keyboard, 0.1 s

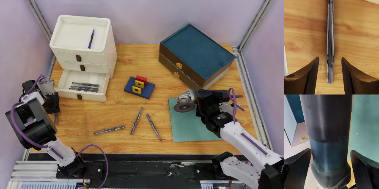R 264 826 462, 29 57 77, 0 81 -59, 71. L -460 938 453, -5 91 41, 99 0 11, 37. Camera 971, -1 86 50, 100 1 0

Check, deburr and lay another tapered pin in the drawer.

R> x41 L> f1
